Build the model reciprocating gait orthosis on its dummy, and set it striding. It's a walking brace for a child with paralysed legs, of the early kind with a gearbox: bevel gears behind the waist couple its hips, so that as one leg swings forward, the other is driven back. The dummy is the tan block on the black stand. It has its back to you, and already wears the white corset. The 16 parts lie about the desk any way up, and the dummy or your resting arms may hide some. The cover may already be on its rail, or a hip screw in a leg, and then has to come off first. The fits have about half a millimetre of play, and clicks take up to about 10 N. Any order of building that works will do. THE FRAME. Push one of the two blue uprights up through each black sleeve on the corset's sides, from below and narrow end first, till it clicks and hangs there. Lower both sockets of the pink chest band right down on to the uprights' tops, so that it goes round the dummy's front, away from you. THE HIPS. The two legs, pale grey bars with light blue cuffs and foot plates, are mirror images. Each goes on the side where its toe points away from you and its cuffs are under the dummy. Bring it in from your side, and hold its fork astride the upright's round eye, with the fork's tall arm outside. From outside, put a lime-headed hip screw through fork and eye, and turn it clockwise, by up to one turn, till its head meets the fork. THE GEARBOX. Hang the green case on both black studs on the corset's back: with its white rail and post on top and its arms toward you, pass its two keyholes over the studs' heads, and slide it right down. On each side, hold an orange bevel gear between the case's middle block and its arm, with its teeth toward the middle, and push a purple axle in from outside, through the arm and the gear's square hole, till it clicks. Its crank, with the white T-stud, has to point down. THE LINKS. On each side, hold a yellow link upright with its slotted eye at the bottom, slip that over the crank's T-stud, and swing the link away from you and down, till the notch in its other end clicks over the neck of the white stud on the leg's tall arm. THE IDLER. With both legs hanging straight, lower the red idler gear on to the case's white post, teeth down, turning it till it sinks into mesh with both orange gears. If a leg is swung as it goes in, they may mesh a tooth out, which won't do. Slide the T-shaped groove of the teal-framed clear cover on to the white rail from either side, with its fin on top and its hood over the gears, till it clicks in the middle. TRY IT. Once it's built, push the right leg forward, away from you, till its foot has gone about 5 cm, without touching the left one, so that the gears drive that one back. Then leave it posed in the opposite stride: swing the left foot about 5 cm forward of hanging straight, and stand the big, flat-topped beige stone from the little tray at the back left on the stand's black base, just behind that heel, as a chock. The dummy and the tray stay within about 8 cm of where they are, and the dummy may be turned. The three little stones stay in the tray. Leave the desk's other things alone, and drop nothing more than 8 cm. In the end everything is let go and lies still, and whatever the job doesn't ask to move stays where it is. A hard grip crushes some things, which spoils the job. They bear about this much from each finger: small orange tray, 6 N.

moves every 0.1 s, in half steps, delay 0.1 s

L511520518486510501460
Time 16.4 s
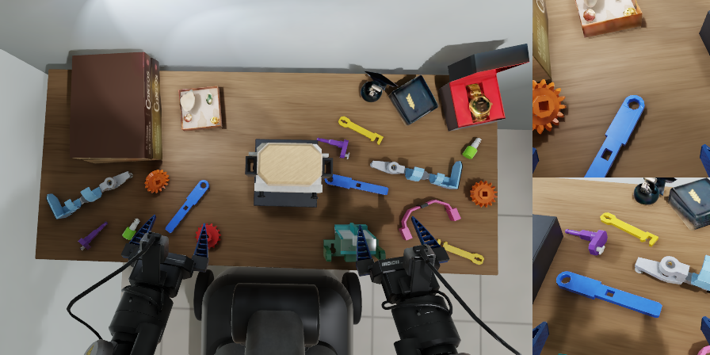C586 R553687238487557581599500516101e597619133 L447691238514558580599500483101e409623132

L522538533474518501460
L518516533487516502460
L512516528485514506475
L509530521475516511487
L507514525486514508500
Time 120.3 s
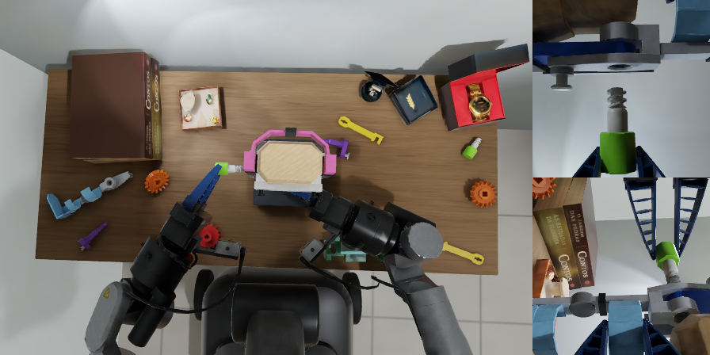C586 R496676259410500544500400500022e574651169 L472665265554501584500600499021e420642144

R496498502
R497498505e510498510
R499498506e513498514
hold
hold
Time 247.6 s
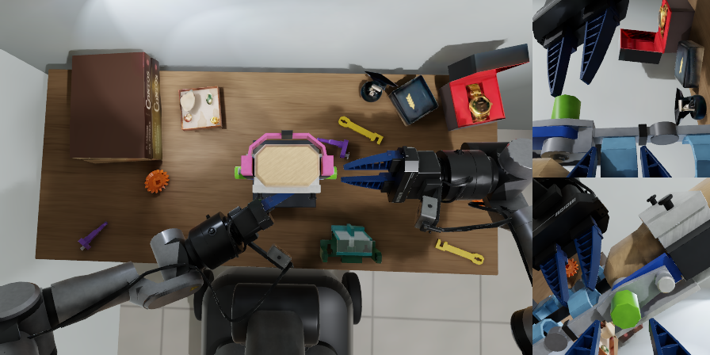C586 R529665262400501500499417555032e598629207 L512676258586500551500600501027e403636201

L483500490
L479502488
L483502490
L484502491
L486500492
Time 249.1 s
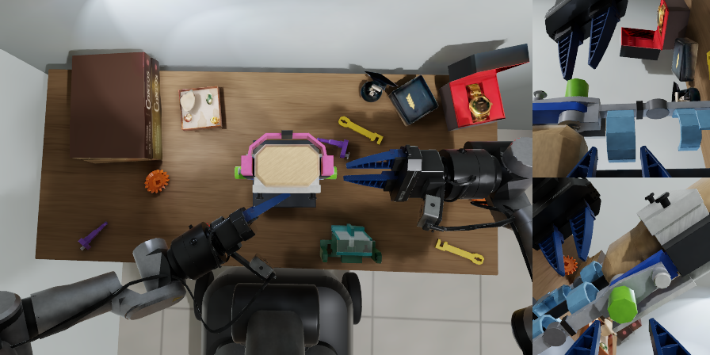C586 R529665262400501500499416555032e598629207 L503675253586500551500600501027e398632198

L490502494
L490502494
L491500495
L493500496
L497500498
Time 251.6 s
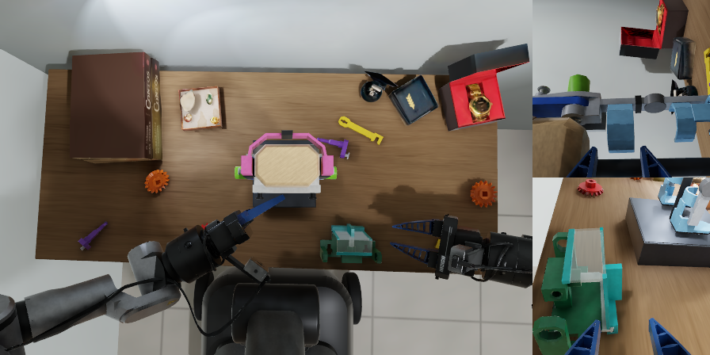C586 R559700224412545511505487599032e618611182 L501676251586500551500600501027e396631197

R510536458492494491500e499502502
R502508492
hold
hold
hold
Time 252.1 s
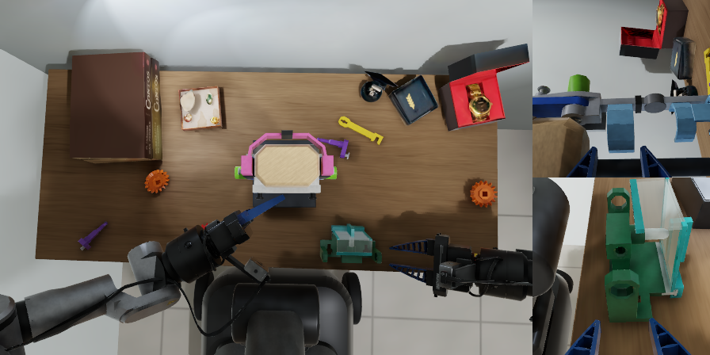C586 R560704219413549507502490600032e618612182 L501676251586500551500600501027e396631197

hold
R495504502500500500510
R488506500498500499510
R484508500498500499505
R482506499
R485506498
R488506498
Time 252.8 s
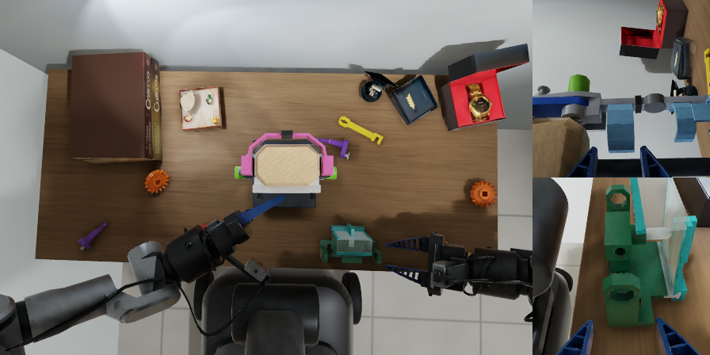C586 R557706219414550507502491600041e617613183 L501675251586500551500600501027e396631197

R489506499
R488504500
R488504500
R488506500e496510491
R489506499e496510491
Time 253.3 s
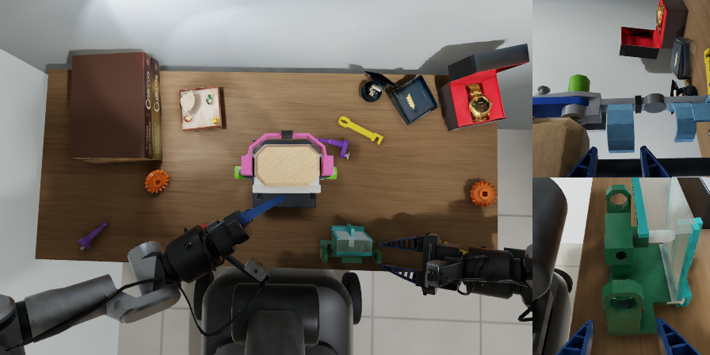C586 R555708219414550506502491600041e617614182 L501675251586500551500600501027e396631197

R488504500
R489504499
R488504500
R488504500
R489506499
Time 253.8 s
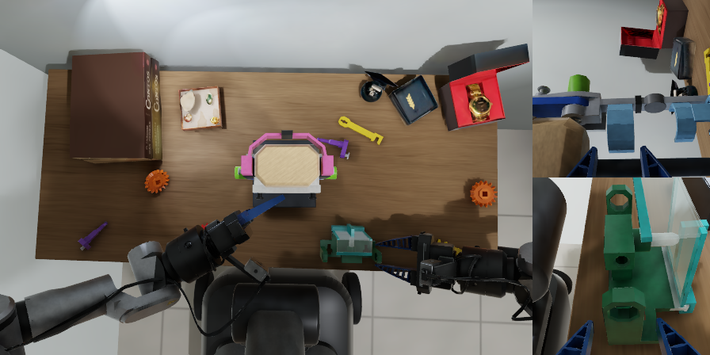C586 R553709219414550507502491600041e616616182 L501675251586500551500600501027e396631197

R489506499
R493504501
hold
hold
R498502499501498498468
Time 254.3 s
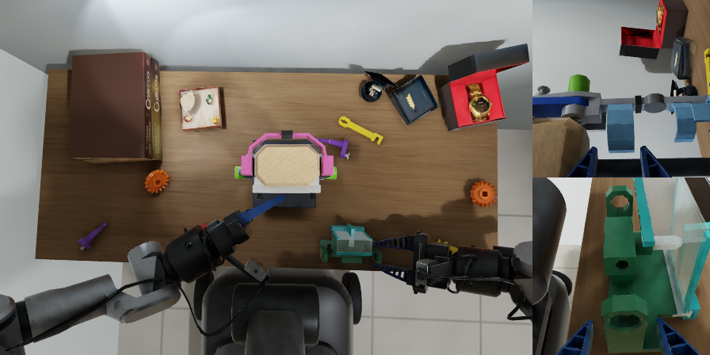C586 R552709219414550507502491600041e616616182 L501675251586500551500600501027e396631197

R498502499501498498468
R498498499500500500482
R500498500500500500487
R500498500500500500487
R500500500500500500487
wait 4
R500488500
R500476500
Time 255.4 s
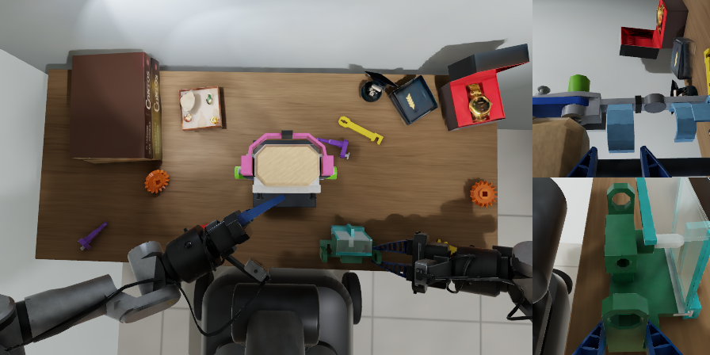C586 R551709219414550506501490600024e616615182 L501675251586500551500600501027e396631197

R500470500
R501470503
R502470501
R502478501
R497482510504500500490
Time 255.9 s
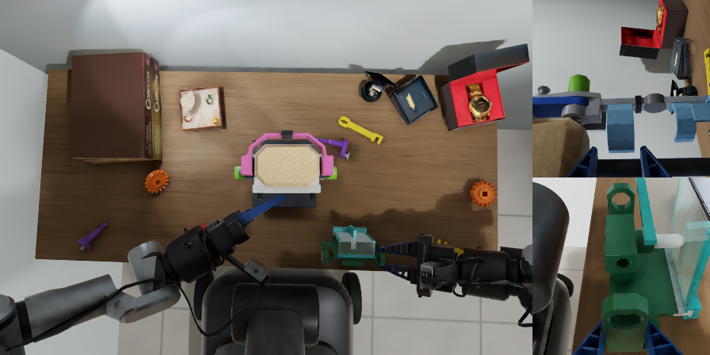C586 R552702219414550506501490600024e619609181 L501675251586500551500600501027e396631197

R494482519510500499490
R493480524510498499490
R493478521510498499490
R493478524512498500490
R493478524512498500490
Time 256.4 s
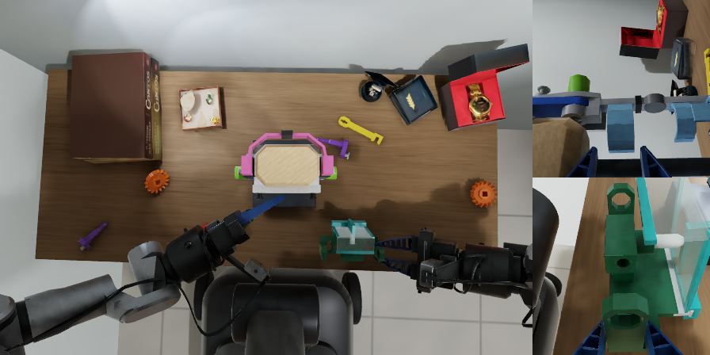C586 R550697224414550509500482598024e620606181 L501675251586500551500600501027e396631197

R495486518508500498490
R490484513513498498490
R487478511521496500490
R485476514522496501490
R490482510515498502490
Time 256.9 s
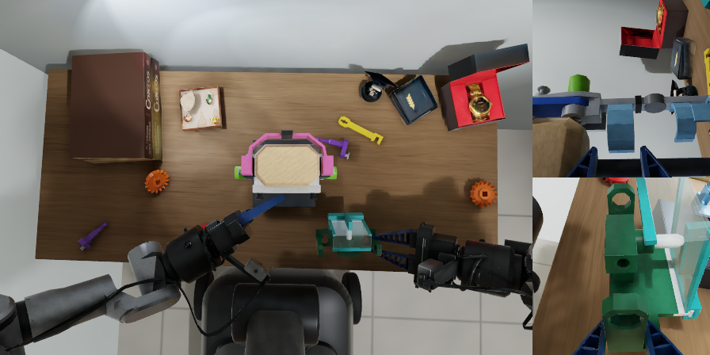C586 R547693228414550514497468595024e621604180 L501675251586500551500600501027e396631197

R489480507518496501490
R485478506525494500490
R484478505524494502490e499504474
R483478502522496501490e498508471
R479476500527496501490
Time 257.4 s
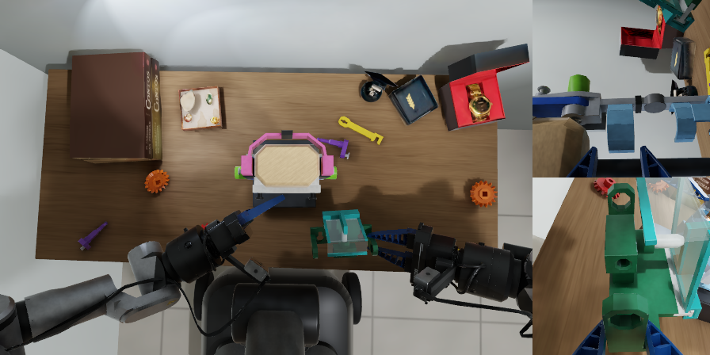C586 R544687229413546520493449586024e621604176 L501675251586500551500600501027e396631197

R482480499524494502490
R482480499523496504490
R481478501526496503490
R483480497521496503490
R484480500524496502490
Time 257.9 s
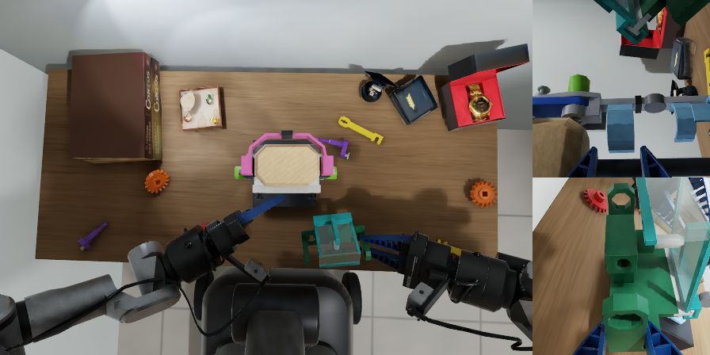C586 R539682229411539525490431572024e620606170 L501675251586500551500600501027e396631197

R481476501526496503490
R480476498523498504490
R482478499523498504490
R481478501523498504490
R480476503524498502490
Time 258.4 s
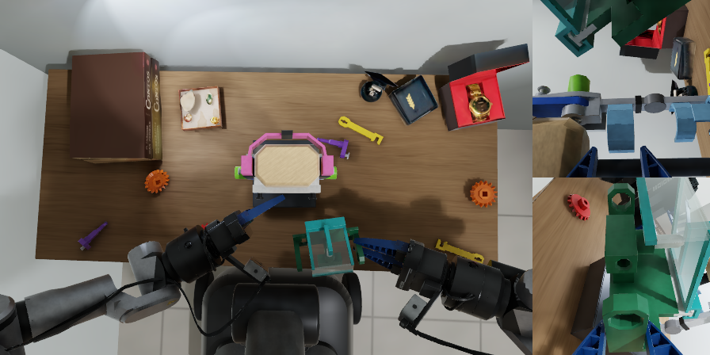C586 R535677229410531530490416554024e618609164 L501675251586500551500600501027e396631197

R486482501515498502490
R487482502514500503490
R485478506519500504490
R482476504520500505490
R484478505519500504490
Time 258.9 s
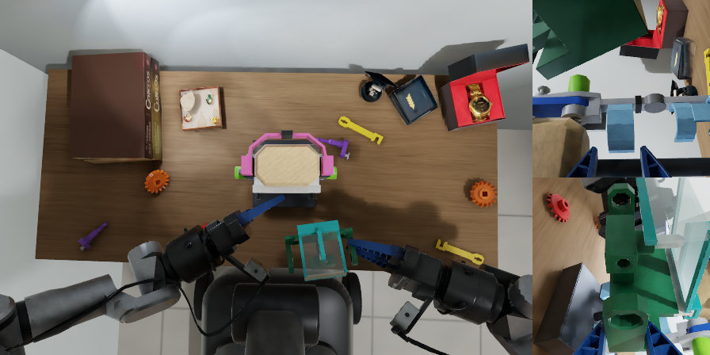C586 R530671230409523535491408538024e616612160 L501675251586500551500600501027e396631197

R485476506517502503490
R484474507517502503490
R483476509515502502490
R483476509515502502490
R486478508514502503490
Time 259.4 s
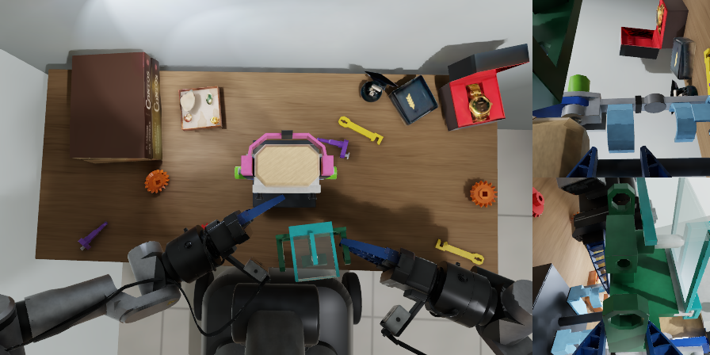C586 R527666231409516538493404525024e614615157 L501675251586500551500600501027e396631197

R487478511512502502490
R486476513512504502490
R484474512512504502490e486516485
R485476510511504504490
R488474514511504504490
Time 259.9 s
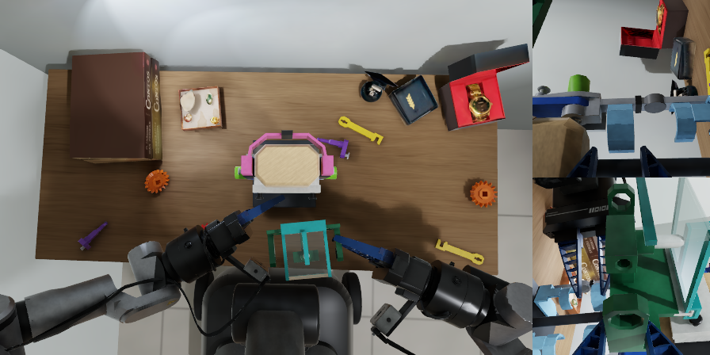C586 R523660234410510542496401515024e611618154 L501675251586500551500600501027e396631197

R488476514511504501490
R489480512511504501490
R487480511508504502490
R488478514506504501490
R487474515508504502490
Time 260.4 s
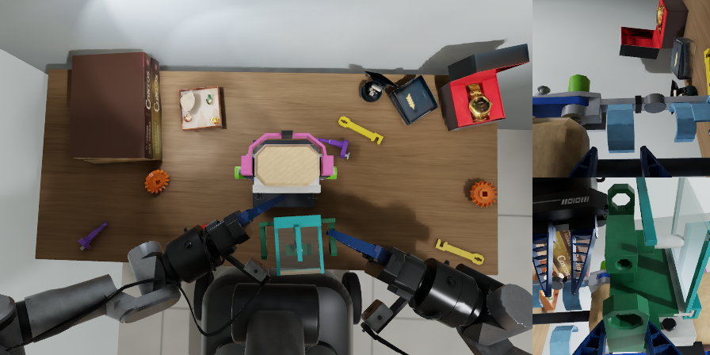C586 R520655237411505546498400508024e609621152 L501675251586500551500600501027e396631197

R487474515508504502490
R487474515508506502490
R487474515508506502490
R487476515506504501490
R489476515506504501490
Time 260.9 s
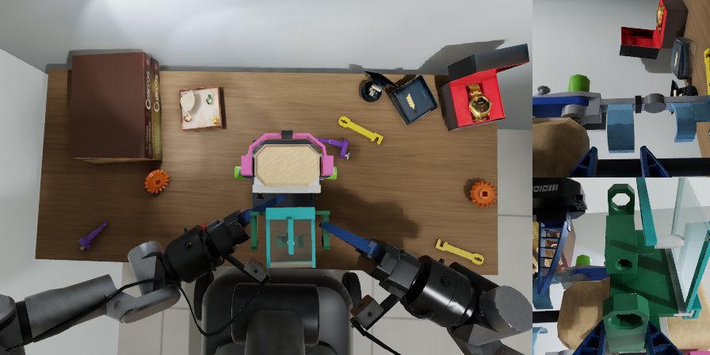C586 R517649241413501550500400502024e607623152 L501675251586500551500600501027e396631197

R492484509
R496494502
hold
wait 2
R500500504
R500500509
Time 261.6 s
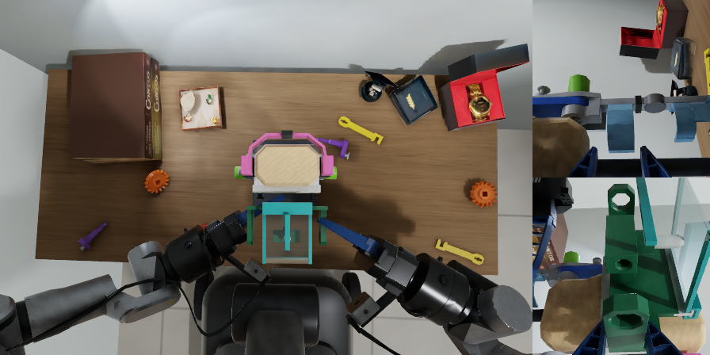C586 R516647242414500551500400500024e607624152 L501675251586500551500600501027e396631197

R501500507
R501500507
R500500509
R501502507
R502502505
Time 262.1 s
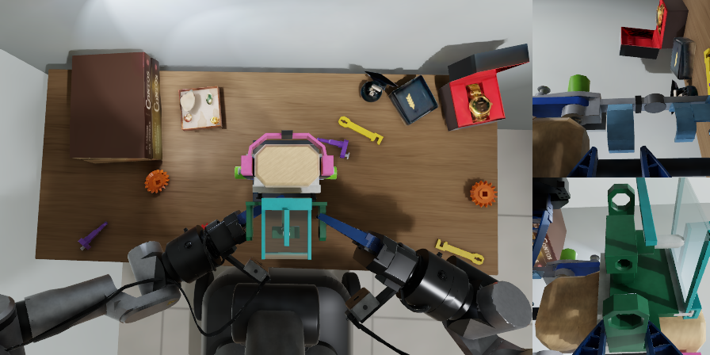C586 R515647244414500551500400500024e607624154 L501675251586500551500600501027e396631197

R502502508
R501500510
R501500510
R501502507
R502500505
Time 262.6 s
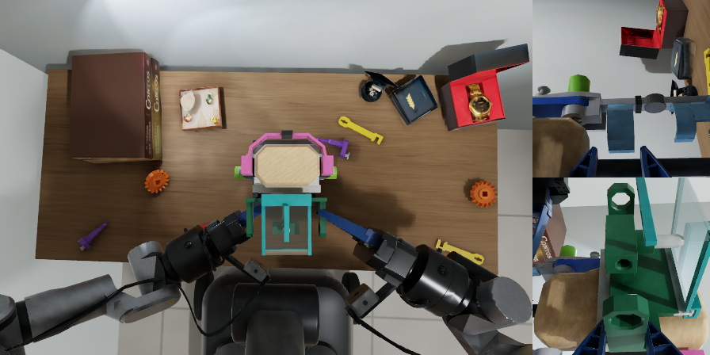C586 R515647245414500551500400500024e607625155 L501675251586500551500600501027e396631197

hold
hold
hold
R502502505
R501502507
R500502504
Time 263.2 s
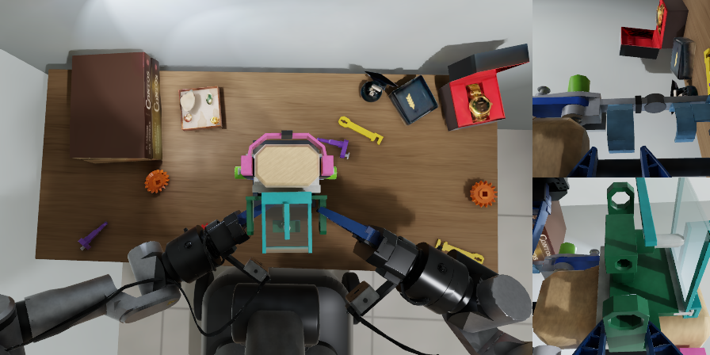C586 R516647246414500551500400500024e607625156 L501675251586500551500600501027e396631197

R501504503
R502508501
R500506500
R500510500
R500512500
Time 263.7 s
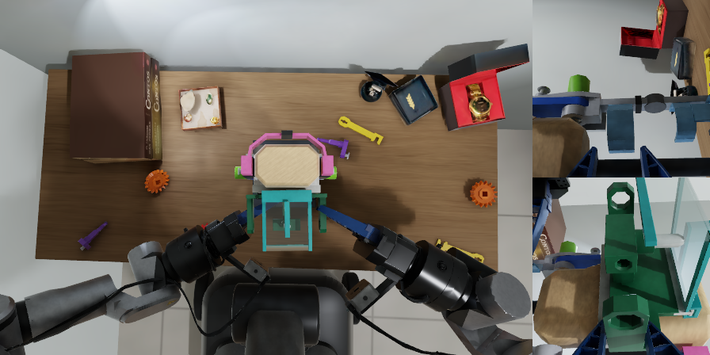C586 R516648247414499551501400500024e607626157 L501675251586500551500600501027e396631197

R500514500
R500518500
R501520498
R503520499
R501516498
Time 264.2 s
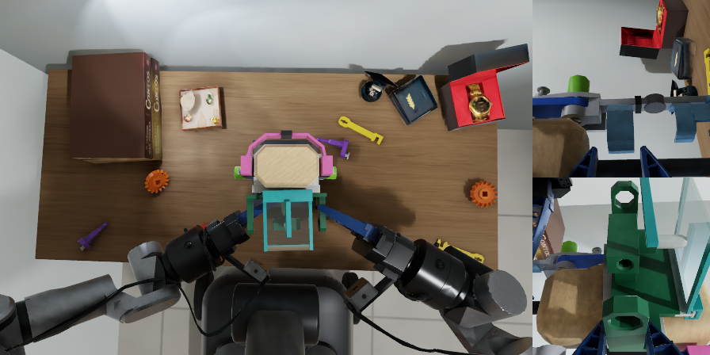C586 R516649247414498551502400500024e606627157 L501675251586500551500600501027e396631197

R501512498
R501512498
R501512498
R501512498
R501510498
R501510498
R501508498
R501508498
R501508498
R501508498
R501508498
R501508498
R501508498
R501508498
R501508498
R501502498
R501498498
R501494498
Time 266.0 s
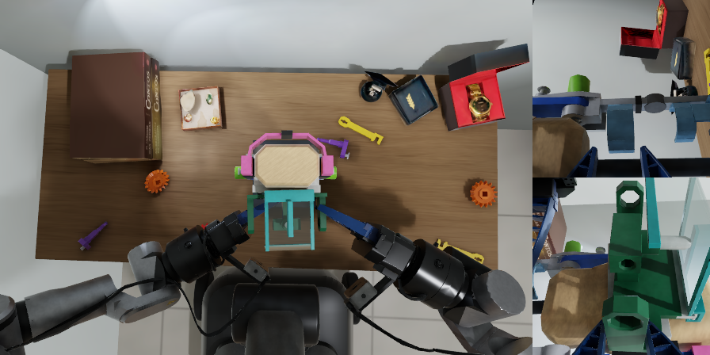C586 R516650247414499551501400500025e606627157 L501675251586500551500600501027e396631197

R501490498
R501486498
R500484500
R500484500
R498486499
